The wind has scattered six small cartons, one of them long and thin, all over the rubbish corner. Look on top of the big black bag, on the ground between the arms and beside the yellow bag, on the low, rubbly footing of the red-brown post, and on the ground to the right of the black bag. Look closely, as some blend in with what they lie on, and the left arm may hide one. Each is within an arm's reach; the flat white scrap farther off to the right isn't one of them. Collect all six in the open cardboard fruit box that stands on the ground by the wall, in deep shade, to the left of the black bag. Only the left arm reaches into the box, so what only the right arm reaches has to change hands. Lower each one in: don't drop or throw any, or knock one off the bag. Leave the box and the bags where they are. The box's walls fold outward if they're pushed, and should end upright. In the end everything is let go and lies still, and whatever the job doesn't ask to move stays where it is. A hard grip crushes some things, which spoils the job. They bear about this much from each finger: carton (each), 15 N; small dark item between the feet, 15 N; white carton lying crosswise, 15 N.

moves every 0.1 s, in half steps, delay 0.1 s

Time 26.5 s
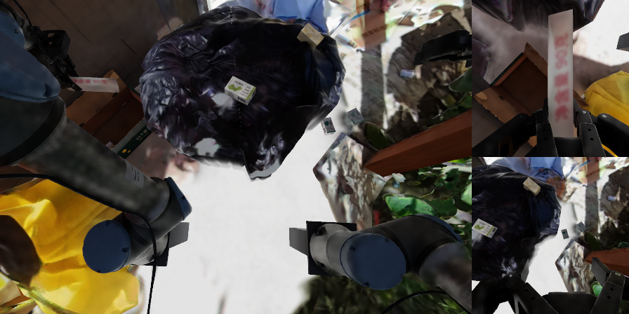C574 R594586321503589545600500494087 L356668368511599494518492402032

L404664598509466496500
L402684594508464494500
L402704583510462494500
L410720571510460494500
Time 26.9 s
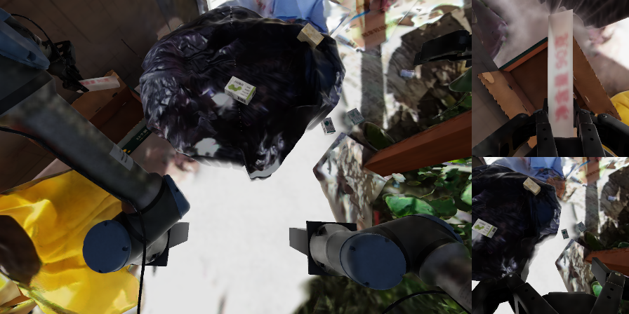C574 R594586321503589545600500494087 L340697383514599502537496407032

L421734556510462494500
L435738542510462492500
L448736526508464493500
L461728511508466493500
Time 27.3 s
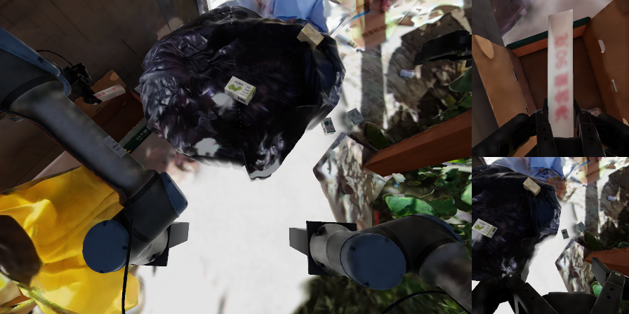C574 R594586321503589545600500494087 L327740392517598512558500418032

L476714499508468493500
L489694489507470491500
L498668486506474493500
L504638483504480494500
